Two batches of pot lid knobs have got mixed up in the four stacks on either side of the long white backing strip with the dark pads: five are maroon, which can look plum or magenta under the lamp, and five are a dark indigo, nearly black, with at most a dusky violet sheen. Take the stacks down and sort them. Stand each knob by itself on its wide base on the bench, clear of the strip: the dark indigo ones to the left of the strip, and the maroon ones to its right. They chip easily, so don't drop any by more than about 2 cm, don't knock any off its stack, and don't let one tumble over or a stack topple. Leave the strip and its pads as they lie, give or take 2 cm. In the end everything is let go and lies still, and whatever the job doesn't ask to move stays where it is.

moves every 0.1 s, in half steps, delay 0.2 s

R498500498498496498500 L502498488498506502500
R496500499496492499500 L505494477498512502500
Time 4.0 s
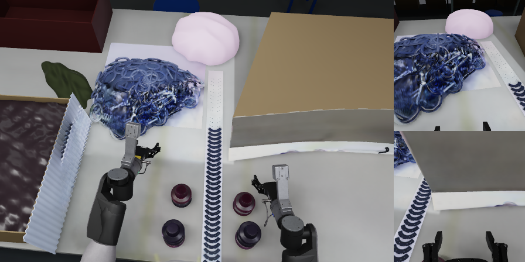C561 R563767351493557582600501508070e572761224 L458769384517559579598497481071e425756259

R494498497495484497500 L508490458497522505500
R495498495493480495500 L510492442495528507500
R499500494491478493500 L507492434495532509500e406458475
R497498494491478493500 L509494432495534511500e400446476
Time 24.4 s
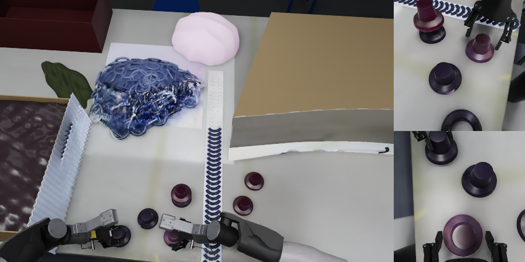C561 R483798308445582515526500597069e595740270 L435798309555581517530499405040e376683248

R498502502502498500460 L498502502500498502532
R498500502500500500462 L498500500500498500525
R500502500500500500481 L498500500500500500507
R500502500500500500481
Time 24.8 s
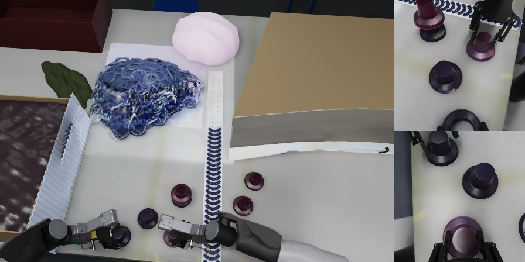C561 R482798308444582515525500597040e594739272 L435798309555581518531500405069e376684248

R500502500500500500481
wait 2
R502490500 L498488500
R502478500500502500490 L498476500
R513462506500506500490 L512456500
R524452513500508500490 L524444499500502500500
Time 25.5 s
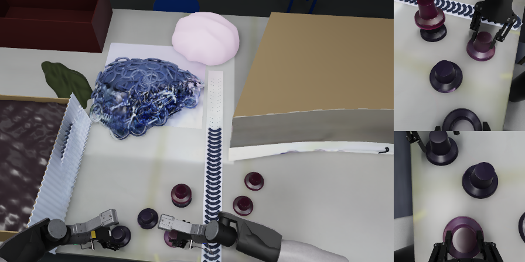C561 R482797308445582515526500597040e595739271 L434796309555582518531500405070e377681249

R541456520500508500490 L542448498500504500500
R550462523502508502490e544464496 L554458496500504500500
R556470526502510502490e548458493 L568462499502504498500
R559474530502508500490 L570466498502504500500
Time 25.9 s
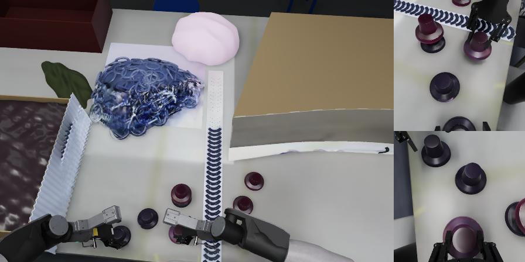C561 R489790311445582517532501595040e600736270 L441787308555582516530499405070e378674250

R560478528502508500490 L574470498502504498500
R559476530502510500490 L579472499e488550490
R560480526500510500490 L579476499502504498500e486572486
R558480528500508500490 L581476501501506496500
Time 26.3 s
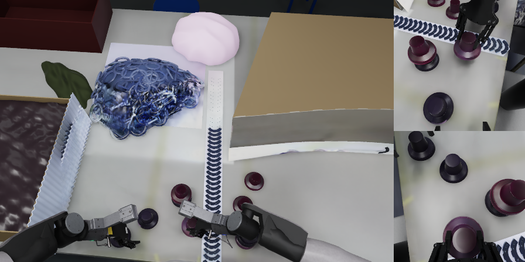C561 R501786316447582521537500593040e608729267 L454782308554583516528500404070e377679249

R560482528502508500490 L583476501501504496500
R560482528502510500490 L583476499
R560484524500510500490e533458479 L585474500501504494500
R560484526500508500490e531458479 L585474502501504494500
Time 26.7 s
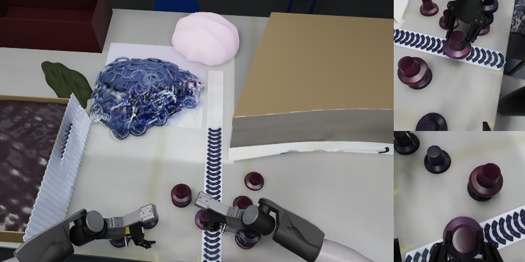C561 R513783321449582524543500590040e615723262 L468779307553583514526500403070e377699246

R564486527502508500490 L585474502501504494500
R564486527502510500490 L585474498503504494500
R564486527502510500490 L583478499503504495500
R562486526502508500490 L582478497502506498500
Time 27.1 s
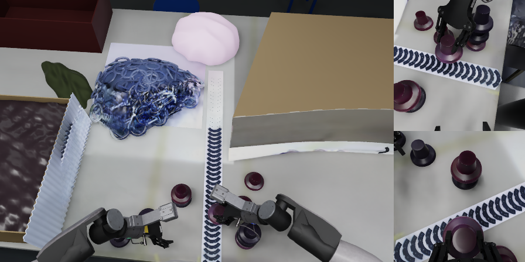C561 R527780326450582528549501587040e621715257 L484775307555583513524500403070e384722251

R564488525500508500490 L582478497499506496500
R564488525500510500490 L582478497501506496500
R566490525502510500490 L578480497
R565492519502510500490 L578480497
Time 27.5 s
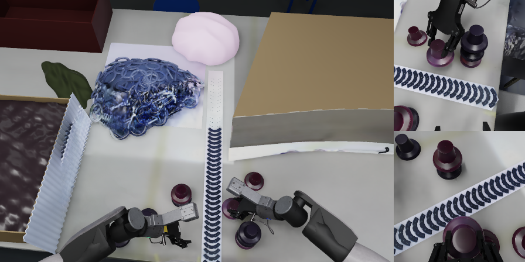C561 R539779331451582530554501584040e624710252 L499772307556582512522500402070e393731262

R567496517502510498490 L578480497500506498500
R567498515500510500490 L571484502502506502500e535458604
R566504509500508500490 L573484502504506501500
R568510507500510500490 L573484502504506501500
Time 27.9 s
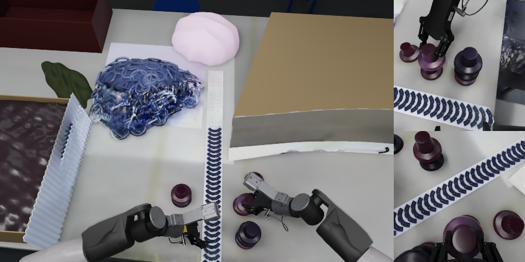C561 R550778333453582533558500581040e626706247 L512770306557582510520498402070e401731275

R563518503500510500490 L574484498e562484570
R559526500500508500490 L572484498502504500500
R536518497 L548488499
R530520498498504498490 L540492496e533486532
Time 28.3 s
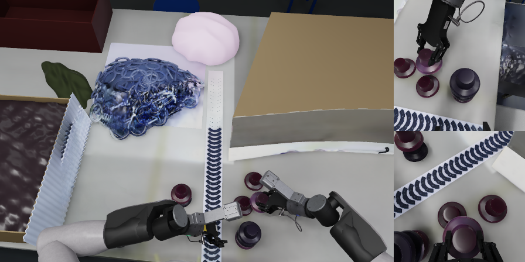C561 R563781335455581537563500578040e628703243 L526767306556582510518500402070e411728289

R526520500500506500490 L540494496500504500500e533480536
R528522500 L542492498
R520516499 L532494498
R516514502498502500490 L526496496e522476525
